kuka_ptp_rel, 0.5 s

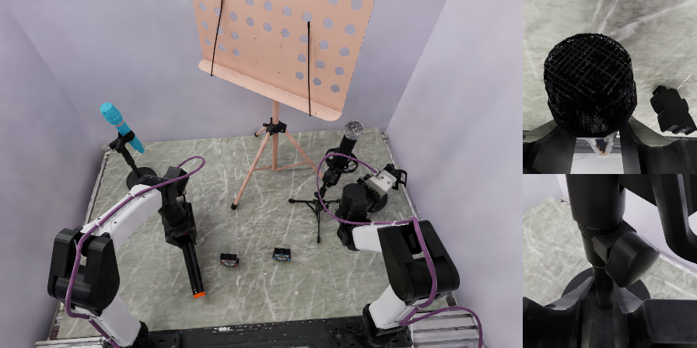R joints 7 96 31 55 55 13, 389 -393 135, 66 -74 -10, -75 -66 -8, 16. L joints -17 102 74 -61 3 -31, 272 192 85, -1 -6 -100, 24 -97 6, 37. Camera -84 -25 924, 57 -2 -82, -6 -100 -2

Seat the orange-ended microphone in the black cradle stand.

R: PTP_REL {A1 4.25, A2 -24.68, A3 -6.22, A4 -17.95, A5 -7.78, A6 -2.10}
R: GRIP(0.0)
L: PTP_REL {A1 -2.12, A2 -13.91, A3 -6.49, A4 4.40, A5 -1.60, A6 5.20}
L: GRIP(0.0)
